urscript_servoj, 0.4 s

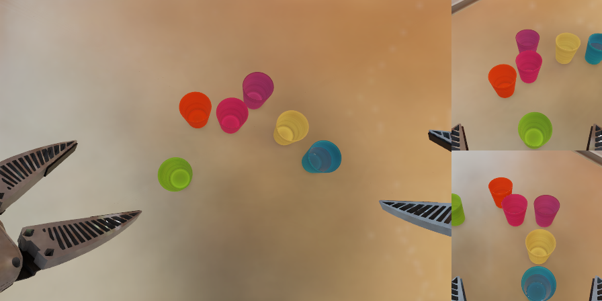R joints -85 -53 51 -157 50 -79 40, 340 -216 290, 44 45 -78, 73 -68 1, 119. L joints 86 54 -53 -156 -53 78 -38, 339 213 290, 43 -46 -77, -73 -68 0, 119. Camera 298 61 626, 23 -5 -97, -4 -100 4
servoj([-1.4865, -0.9248, 0.8969, -2.7323, 0.8732, -1.3813, 0.6951]) # right
rq_move(2) # right
servoj([1.5069, 0.9338, -0.9194, -2.7192, -0.9180, 1.3699, -0.6688]) # left
rq_move(2) # left

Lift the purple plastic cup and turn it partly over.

servoj([-1.5216, -1.0487, 0.9199, -2.6615, 0.9690, -1.3282, 0.6620]) # right
servoj([1.5259, 1.0622, -0.9255, -2.6478, -0.9728, 1.3240, -0.6668]) # left
